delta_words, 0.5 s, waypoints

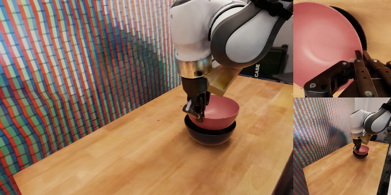R 137 331 515, 16 98 16, -64 22 -74, 3. Camera 450, -4 43 90, 100 9 0

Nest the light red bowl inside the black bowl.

R left 8 down 27 near 3 tipleft 1 close 3
